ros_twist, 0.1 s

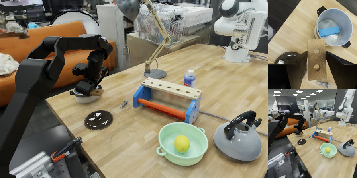R 442 284 99, -4 40 -92, 90 42 14, 38. Camera 96 -318 471, 63 61 -49, 68 -74 -5

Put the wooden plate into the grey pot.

twist: {linear: {x: 0.029, y: 0.061, z: -0.010}, angular: {x: 0.02, y: 0.04, z: -0.55}}
gripper: {position: 0.033}
